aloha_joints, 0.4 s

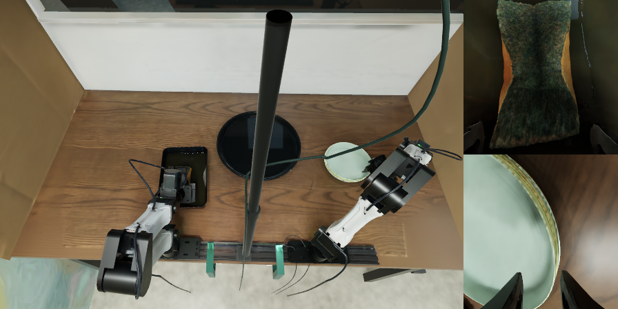R joints -48 107 72 -51 -21 16, 282 -467 68, 29 19 -94, -83 -43 -35, 27. L joints -5 55 7 -4 -2 -3, 227 240 21, 61 0 -79, 0 -100 0, 74. Camera -196 32 959, 53 2 -85, 3 -100 0
[-0.085, 0.963, 0.129, -0.077, -0.042, -0.057, 0.77, -0.831, 1.870, 1.263, -0.898, -0.363, 0.282, 0.28]

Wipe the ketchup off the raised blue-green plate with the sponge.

[-0.108, 0.583, 0.403, -0.673, -0.061, -0.069, 0.77, -0.864, 1.784, 1.436, -1.142, -0.361, 0.249, 0.29]
